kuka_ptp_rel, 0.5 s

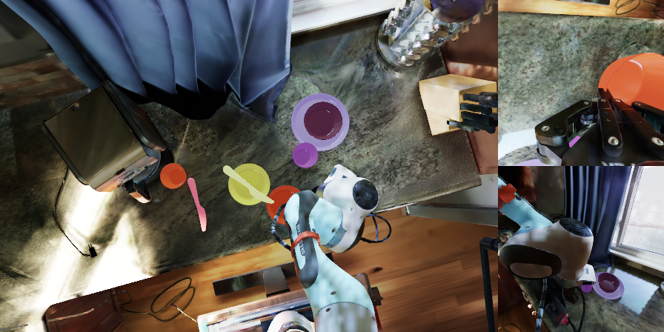R joints -23 -3 -1 -145 21 136 -41, 404 -138 60, 2 27 -96, 1 96 27, 2. Camera 461 27 1300, 7 -2 -100, -24 -97 0

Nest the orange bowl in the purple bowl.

PTP_REL {A1 -0.78, A2 -0.23, A3 0.71, A4 -0.11, A5 0.01, A6 -0.14, A7 -0.05}
GRIP(0.3)
